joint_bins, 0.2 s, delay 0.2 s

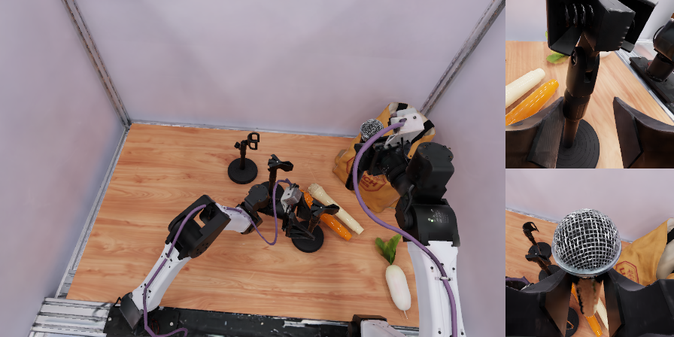R joints 3 70 88 -28 -16 -3, 371 -245 430, 94 30 -18, 31 -95 1, 36. L joints -43 140 81 72 65 -22, 287 -175 117, -31 -95 10, -93 32 19, 56. Camera -102 1 1002, 56 2 -83, 8 -100 2

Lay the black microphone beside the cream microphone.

123 162 169 97 120 112 49 135 101 97 121 115 143 157
